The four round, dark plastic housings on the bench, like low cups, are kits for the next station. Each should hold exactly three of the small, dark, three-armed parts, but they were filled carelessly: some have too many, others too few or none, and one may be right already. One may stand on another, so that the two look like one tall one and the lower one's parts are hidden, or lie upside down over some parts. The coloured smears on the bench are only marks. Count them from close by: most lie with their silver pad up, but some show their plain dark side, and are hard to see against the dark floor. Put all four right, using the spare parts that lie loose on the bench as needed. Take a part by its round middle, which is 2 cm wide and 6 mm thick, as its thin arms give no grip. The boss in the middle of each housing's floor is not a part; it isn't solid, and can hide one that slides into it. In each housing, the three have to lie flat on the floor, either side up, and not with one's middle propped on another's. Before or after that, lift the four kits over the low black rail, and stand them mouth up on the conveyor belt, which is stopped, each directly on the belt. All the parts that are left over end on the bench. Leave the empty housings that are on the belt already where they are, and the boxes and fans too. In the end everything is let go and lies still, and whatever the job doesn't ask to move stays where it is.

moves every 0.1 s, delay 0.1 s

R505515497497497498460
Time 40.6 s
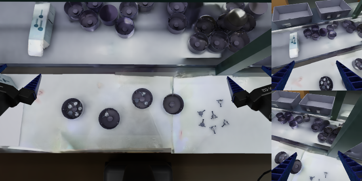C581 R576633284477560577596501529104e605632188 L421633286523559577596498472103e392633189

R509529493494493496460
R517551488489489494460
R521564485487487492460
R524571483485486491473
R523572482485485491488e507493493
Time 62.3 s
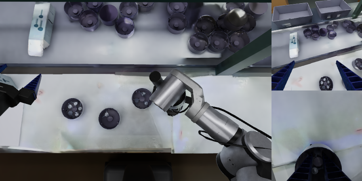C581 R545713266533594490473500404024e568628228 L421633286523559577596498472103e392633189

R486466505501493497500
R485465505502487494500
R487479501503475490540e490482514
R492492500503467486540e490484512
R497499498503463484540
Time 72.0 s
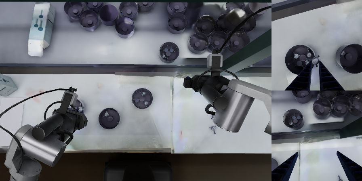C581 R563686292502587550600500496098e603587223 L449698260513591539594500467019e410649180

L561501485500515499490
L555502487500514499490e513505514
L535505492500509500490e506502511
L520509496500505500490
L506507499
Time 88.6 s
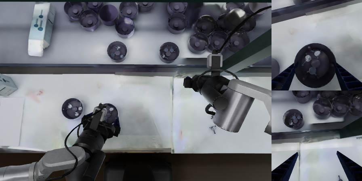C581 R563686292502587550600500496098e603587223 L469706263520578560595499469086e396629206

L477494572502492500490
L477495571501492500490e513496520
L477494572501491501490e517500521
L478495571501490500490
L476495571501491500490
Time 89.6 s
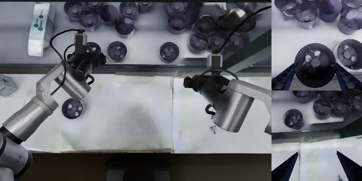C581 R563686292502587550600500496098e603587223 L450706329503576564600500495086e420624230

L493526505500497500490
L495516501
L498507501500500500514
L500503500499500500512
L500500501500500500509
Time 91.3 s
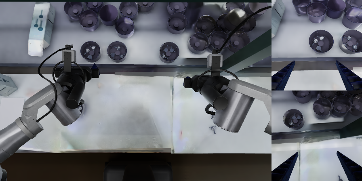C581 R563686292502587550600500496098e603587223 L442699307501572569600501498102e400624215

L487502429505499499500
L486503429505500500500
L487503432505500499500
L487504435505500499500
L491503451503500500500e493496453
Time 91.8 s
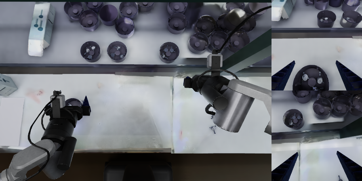C581 R563686292502587550600500496098e603587223 L434700273501563577600500499102e386625187

L494503465501500500500e497497466
L498499486
L499501495
hold
hold
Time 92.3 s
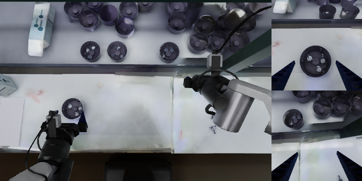C581 R563686292502587550600500496098e603587223 L432701261501562579600500499102e385625174

L500511504
L500523508
L499525508
L499521507
L499512505500499500471
L499506502500499500471
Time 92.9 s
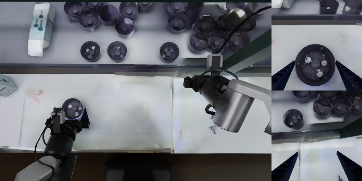C581 R563686292502587550600500496098e603587223 L432710264501562579600500499092e388630175

L500502501500500500482
L500502501500500500488
L500490500500500500488
L500479499500500500488
L501483501
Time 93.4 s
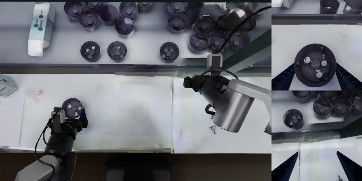C581 R563686292502587550600500496098e603587223 L432707265500562579600500499087e388630175

L501494501
hold
hold
L496499514
L493499529
L487495552501499500490
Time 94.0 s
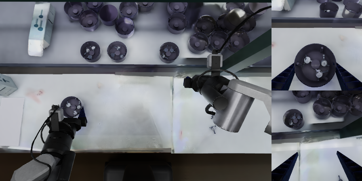C581 R563686292502587550600500496098e603587223 L431706270501562578600500499087e387628181

L484495565
L482492574501498501490
L482493574
L483494574501498501490e521504543
L481495573e526503544
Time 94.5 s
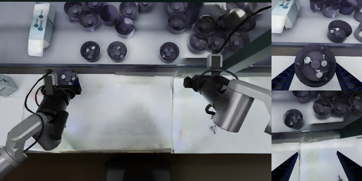C581 R563686292502587550600500496098e603587223 L424704304499563578600501501087e394627202

L482497570501497499490
L480499568501497500490
L487515544
L490525524
L494527506
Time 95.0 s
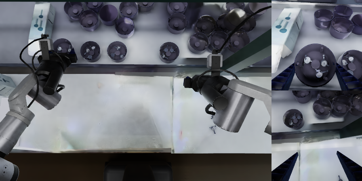C581 R563686292502587550600500496098e603587223 L419707330498562579600499504087e408628219

L496516502
L497507500501499501514
L500503500500500501512
L500500500500500500509
hold
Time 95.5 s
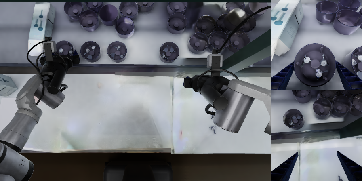C581 R563686292502587550600500496098e603587223 L418714331496562578600500504097e415631222

hold
hold
hold
L500487495
L500473490
L503456480
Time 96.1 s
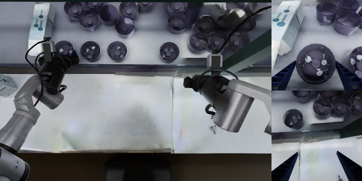C581 R563686292502587550600500496098e603587223 L416708329495562578600501505097e408628218

L507447471
L507449461
L508456455
L507470463
L506479475e485491480
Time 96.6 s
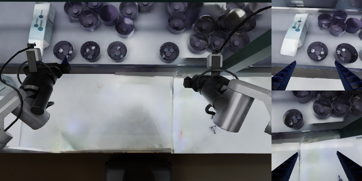C581 R563686292502587550600500496098e603587223 L417686311496562579600501505097e389618206

L504490488e494499489
L501497496
hold
hold
hold
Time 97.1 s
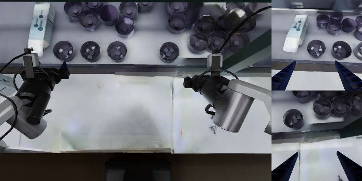C581 R563686292502587550600500496098e603587223 L418683308497562579600500504097e386616202

hold
hold
hold
hold
hold
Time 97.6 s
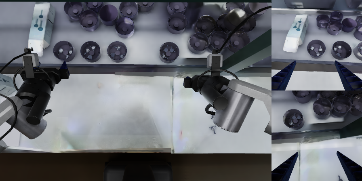C581 R563686292502587550600500496098e603587223 L418683308496562579600500504097e386616202

hold
hold
hold
hold
hold
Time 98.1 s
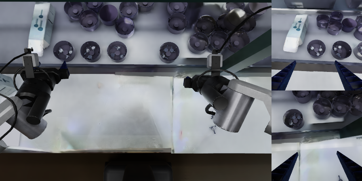C581 R563686292502587550600500496098e603587223 L418683308496562579600500504097e386616202

done
